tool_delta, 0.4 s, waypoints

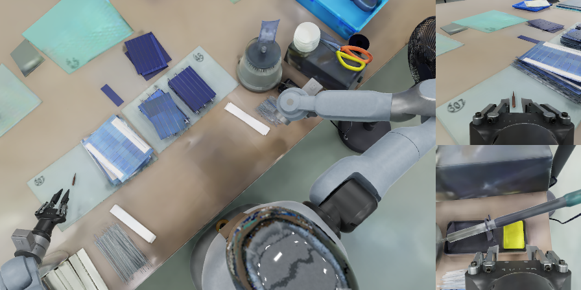R 315 1139 463, 33 88 33, 70 0 -72, 46. L -516 1117 148, 8 54 83, 100 0 -9, 21. Camera 1176, 0 96 27, 100 0 0

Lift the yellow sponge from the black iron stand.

R501500511500500500501 L500500500500500500501
